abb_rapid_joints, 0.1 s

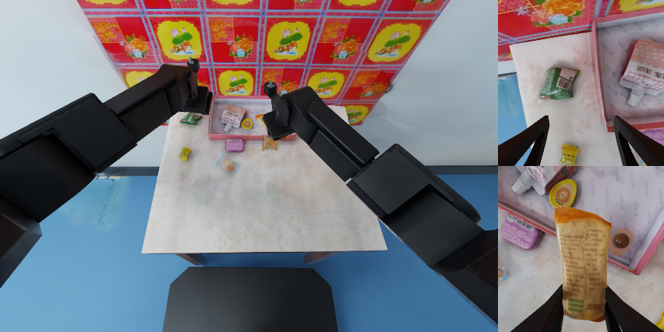R joints -36 12 46 -74 -32 -11 75, 622 -60 93, 28 15 -95, 46 -89 0, 37. L joints 49 -20 -59 60 53 25 -62, 700 180 95, 34 -2 -94, -12 -99 -2, 67. Torso joints 115. Base. Camera 221 23 600, 49 -1 -87, 1 -100 2
T_ROB_R: MoveAbsJ [-35.6,11.6,45.5,-74.1,-31.5,-10.8,74.8], vmax, fine, tool0;
T_ROB_R: g_MoveTo 37.4;
T_ROB_L: MoveAbsJ [49.0,-20.5,-59.0,60.1,53.2,24.6,-61.8], vmax, fine, tool0;
T_ROB_L: g_MoveTo 67.5;
Set_torso [115.4];
Set_base [0.0,0.0,0.0];

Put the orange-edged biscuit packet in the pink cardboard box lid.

T_ROB_R: MoveAbsJ [-40.6,7.1,42.3,-62.8,-30.1,-17.5,72.6], vmax, fine, tool0;
T_ROB_R: g_MoveTo 32.5;
T_ROB_L: MoveAbsJ [45.5,-19.9,-59.0,68.6,46.9,36.7,-66.1], vmax, fine, tool0;
T_ROB_L: g_MoveTo 81.2;
